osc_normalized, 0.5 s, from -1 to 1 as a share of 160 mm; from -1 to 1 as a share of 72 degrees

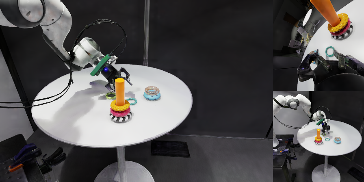R 670 94 73, 17 -83 -53, -61 33 -72, 64. Camera 184 -486 482, 61 63 -48, 72 -69 0

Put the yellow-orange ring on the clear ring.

[-0.354, -0.016, 0.031, 0.107, -0.273, -0.286, 0.25]
